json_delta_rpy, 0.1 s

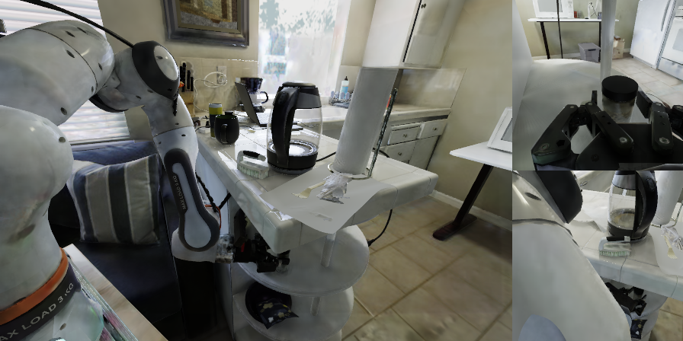R 494 -180 63, 62 -76 -17, -77 -63 0, 60. Camera 26 -379 579, 75 51 -42, 57 -82 2

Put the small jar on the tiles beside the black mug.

{"arm": {"position": {"x": -0.4, "y": 0.1, "z": 0.1}, "grip": 0.69}}
